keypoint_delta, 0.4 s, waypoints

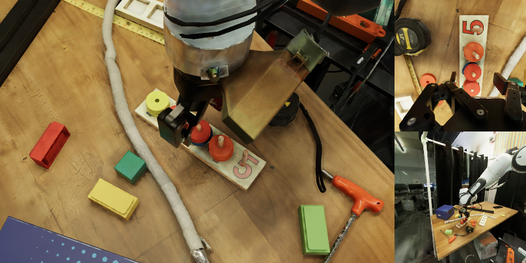R 5 488 262, -2 100 -1, -62 -2 -78, 66. Camera 546, 0 89 45, 100 0 0

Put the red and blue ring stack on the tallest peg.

R497521501505500507502503497
